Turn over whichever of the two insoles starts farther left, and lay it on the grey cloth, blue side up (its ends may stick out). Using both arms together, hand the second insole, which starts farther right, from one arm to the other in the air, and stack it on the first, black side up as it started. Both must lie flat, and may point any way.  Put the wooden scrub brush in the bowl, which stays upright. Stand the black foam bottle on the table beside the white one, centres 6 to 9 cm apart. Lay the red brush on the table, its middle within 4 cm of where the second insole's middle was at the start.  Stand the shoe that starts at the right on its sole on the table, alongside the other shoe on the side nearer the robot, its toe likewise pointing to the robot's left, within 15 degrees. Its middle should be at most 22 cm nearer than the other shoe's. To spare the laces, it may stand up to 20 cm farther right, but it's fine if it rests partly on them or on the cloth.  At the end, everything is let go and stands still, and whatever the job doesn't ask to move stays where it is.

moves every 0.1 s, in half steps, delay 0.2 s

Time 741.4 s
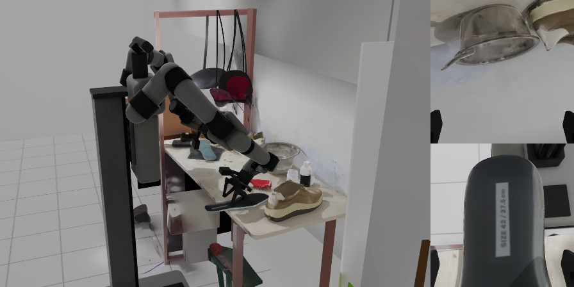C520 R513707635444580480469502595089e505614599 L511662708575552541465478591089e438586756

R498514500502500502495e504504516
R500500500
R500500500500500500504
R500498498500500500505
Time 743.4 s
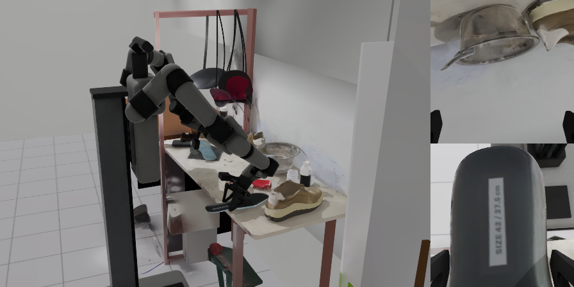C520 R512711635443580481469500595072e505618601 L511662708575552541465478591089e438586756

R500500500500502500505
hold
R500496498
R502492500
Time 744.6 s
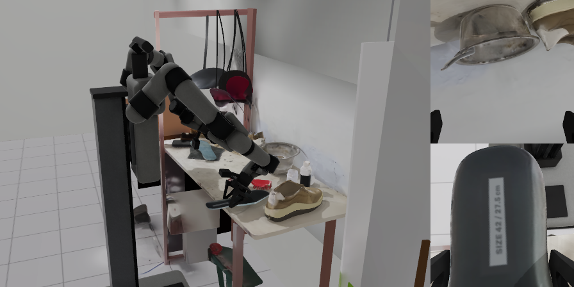C520 R512707636442580482470500595071e505615601 L511662708575552541465478591089e438586756

R500488498e502482502
R502488498e503482504
R504488501
R502488502
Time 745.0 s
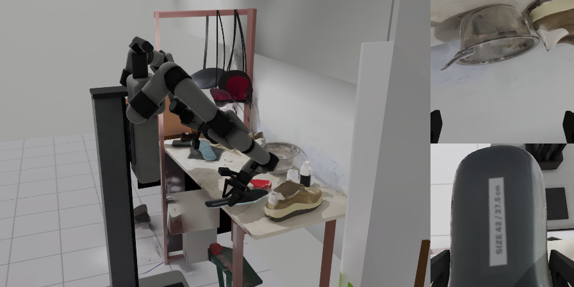C520 R511706636442579481469500595071e505613600 L511662708575552541465478591089e438586756

R498488500
R498488502
R498486500
R498488498
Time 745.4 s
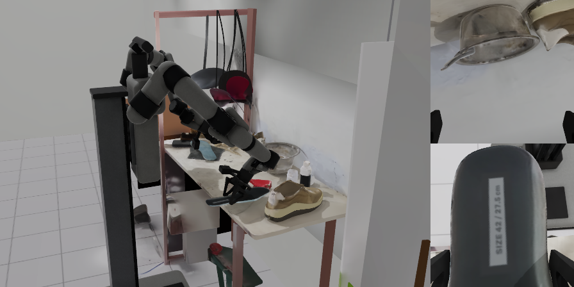C520 R512703636443580481469500595071e506610601 L511662708575552541465478591089e438586756

R498488498
R498488498
R498486498
R500488498
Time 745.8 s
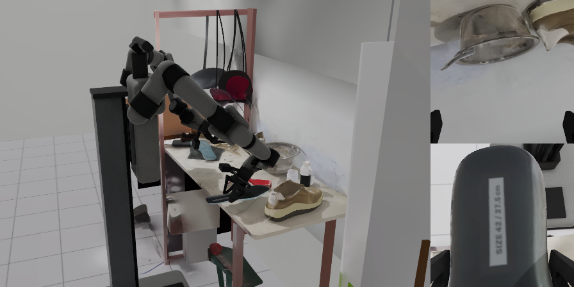C520 R512702636442580482470500595071e506609600 L511662708575552541465478591089e438586756

R499490496
R499490496
R497490496
R499488496
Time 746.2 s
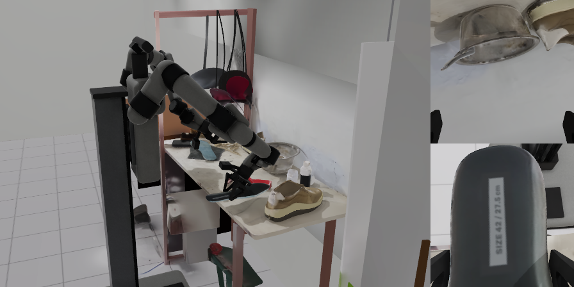C520 R512700637442580483470499595071e506607600 L511662708575552541465478591089e438586756

R497488496
R499488496
R499488496
R499488496
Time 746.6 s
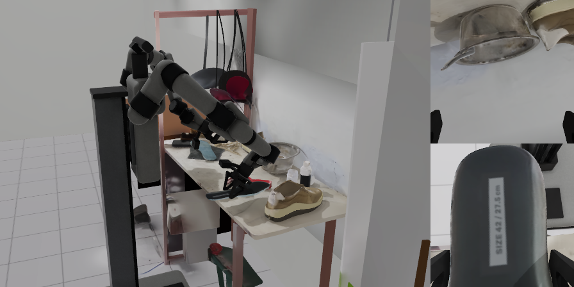C520 R512697636442580483470499595071e506605599 L511662708575552541465478591089e438586756

R497490496
R497494496
R497498494
R497500494
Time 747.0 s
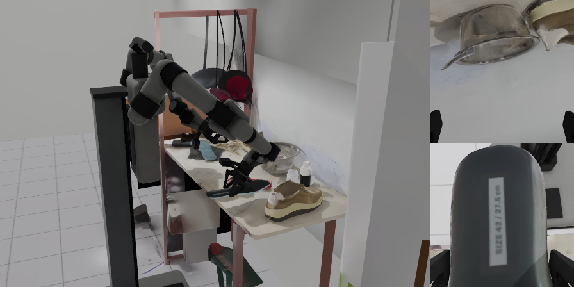C520 R512696637442580483470499595071e506604599 L511662708575552541465478591089e438586756

R497500496e501492504
Re501492506
hold
R503498504
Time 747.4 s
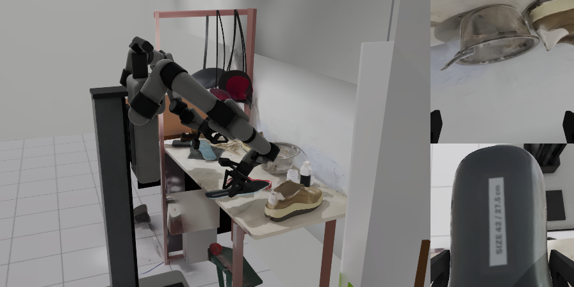C520 R512696635442579481469500595071e505603599 L511662708575552541465478591089e438586756

hold
hold
hold
hold
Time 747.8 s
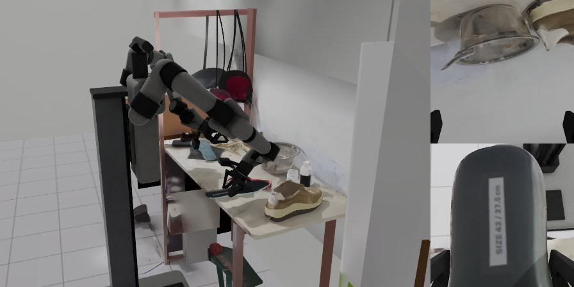C520 R512695636442580482469500595071e505603599 L511662708575552541465478591089e438586756

hold
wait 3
R515492534503500494500e506494513
R548464625515502480500e517476548
R575418738531502463500e527448591
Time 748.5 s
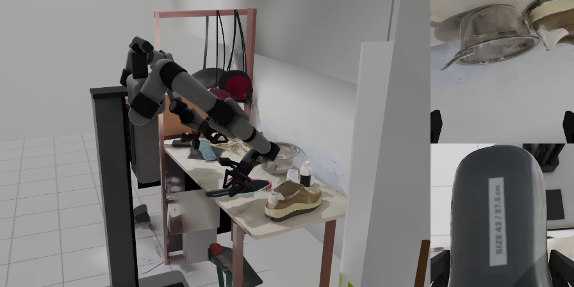C520 R512695636443580482470500595071e506602601 L511662708575552541465478591089e438586756

R574372813542500452500e525424624
R533406705528494470500e511446581
R502402691526490472500e501446581
R496406686526498470500e491442582
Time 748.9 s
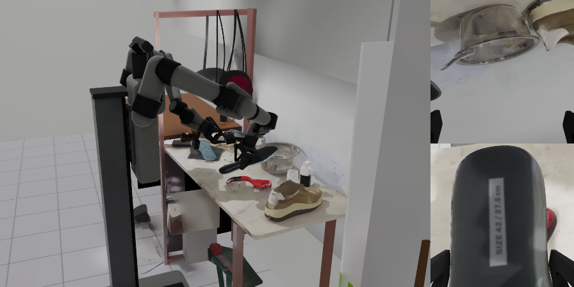C520 R525683674462592498474491596071e510594614 L511662708575552541465478591089e438586756

R486402676527494474500e488444576
R478442590515492490500e493472537
R492492515
R503506492
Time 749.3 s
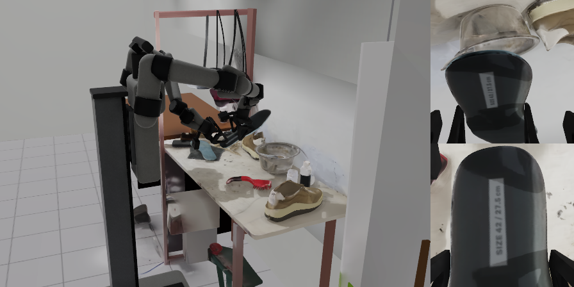C520 R524662713481597515465479591071e508582630 L511662708575552541465478591089e438586756

R501504494
R501504494
R501504494
R501502496
hold
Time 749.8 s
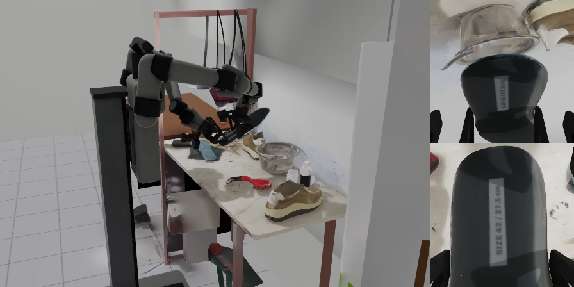C520 R524661714481597516465478591071e508582631 L511662708575552541465478591089e438586756

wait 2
L504506501
L509512505
L509514505
L506514503
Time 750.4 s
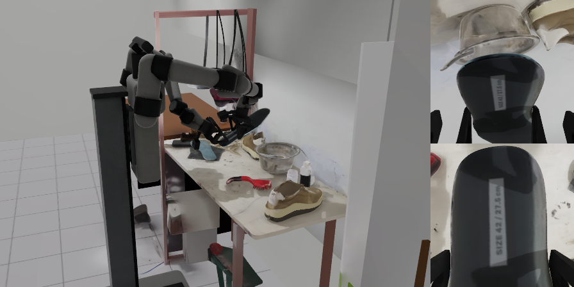C520 R524662713481597516465478591071e508582631 L511662709574552542465478591089e438586756

L508514501
L510512503
L508510501e511498494
L508508499e509496495
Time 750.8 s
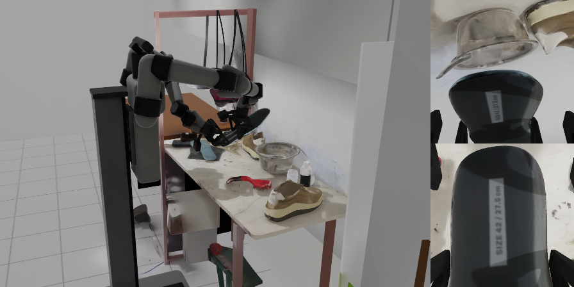C520 R524662713481597515465479591071e508582631 L512665710574552542465477591089e439587756

L506510501
L504512501
L505512503
L504512501
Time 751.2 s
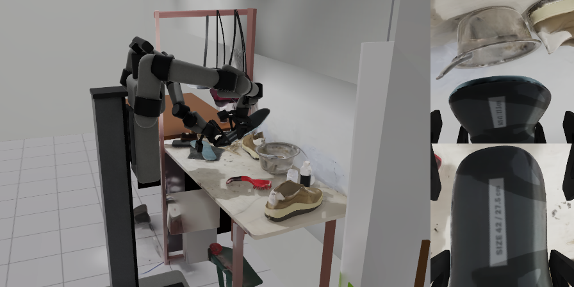C520 R524662713481597515465479591071e508582631 L514666711575551542465477591089e441587755

L502510500
L500510500
L502510500
L504512501
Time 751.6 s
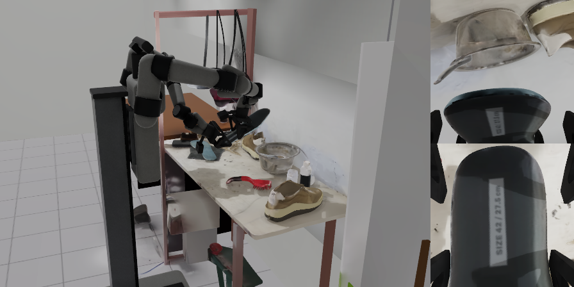C520 R524662713481597515465479591071e508582631 L515667711575551542465477591089e441588755

L506512501
L506510501
L504508499
L502504498498500500460
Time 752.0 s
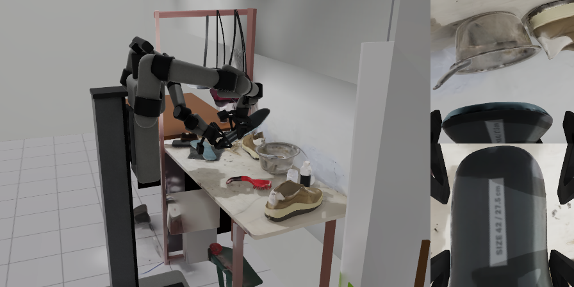C520 R524662713481597515465479591071e508582631 L515669712575552542465477591089e442589755

L502502498498500500460
L502502498498500500460
L500502500498498500460
L502502500498498500460
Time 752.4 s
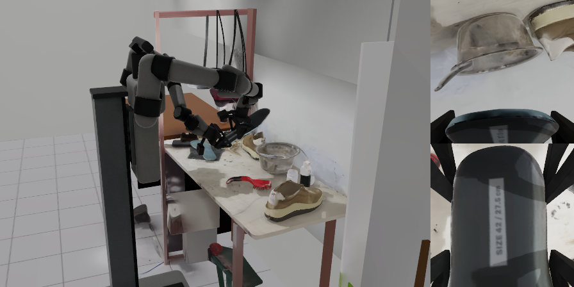C520 R524662713480597516465478591071e508582631 L516670712575552541465477591068e442589755

L500502500498500500460
L500500502
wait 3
R498500500500500500520
R500500500500500500520
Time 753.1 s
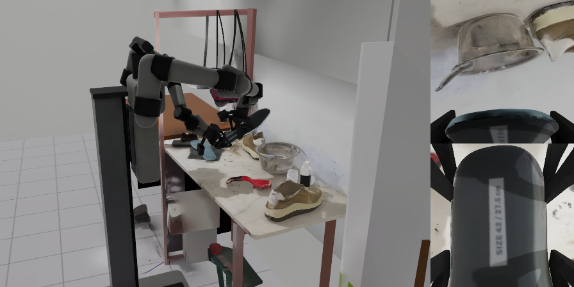C520 R524662713481597515465479591071e508582631 L516670711575552541465478591068e442589755

R500500500500500500513
hold
hold
hold
